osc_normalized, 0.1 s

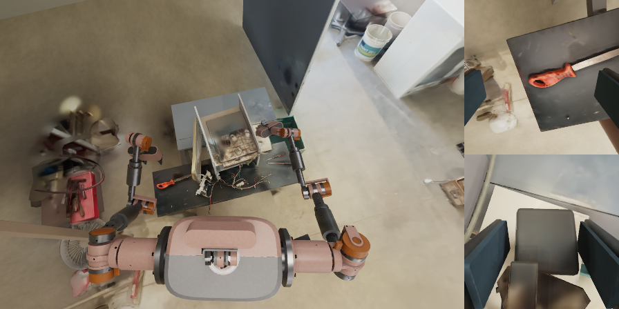R 740 -191 78, 55 31 -78, 50 -87 1, 46. L 450 423 199, -1 0 -100, 0 -100 0, 78. Camera 18 -32 1353, 38 2 -92, 1 -100 -1

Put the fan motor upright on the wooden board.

[0.000, 0.000, 0.002, 0.006, -0.001, 0.001, -0.50, 0.000, 0.000, 0.000, 0.000, 0.000, 0.000, -1.00]
